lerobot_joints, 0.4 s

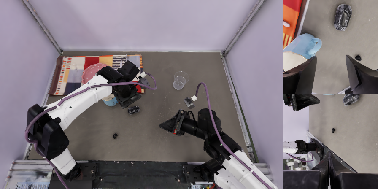R joints 27 44 24 -8 -28 53, 183 -95 171, 47 78 -42, 12 -53 -84, 0. L joints -38 107 93 -61 0 20, 310 84 136, 18 -15 -97, -84 -54 -7, 59. Camera 12 -10 801, 45 1 -89, 1 -100 0
{"right_j1.pos": 26.9, "right_j2.pos": 44.2, "right_j3.pos": 24.0, "right_j4.pos": -8.0, "right_j5.pos": -28.1, "right_j6.pos": 52.7, "right_grip.pos": 0, "left_j1.pos": -37.9, "left_j2.pos": 107.0, "left_j3.pos": 92.6, "left_j4.pos": -61.4, "left_j5.pos": 0.5, "left_j6.pos": 20.2, "left_grip.pos": 66}

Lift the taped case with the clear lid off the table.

{"right_j1.pos": 27.3, "right_j2.pos": 44.4, "right_j3.pos": 23.1, "right_j4.pos": -6.0, "right_j5.pos": -27.3, "right_j6.pos": 53.3, "right_grip.pos": 0, "left_j1.pos": -40.3, "left_j2.pos": 109.4, "left_j3.pos": 87.2, "left_j4.pos": -55.4, "left_j5.pos": 2.1, "left_j6.pos": 23.8, "left_grip.pos": 66}
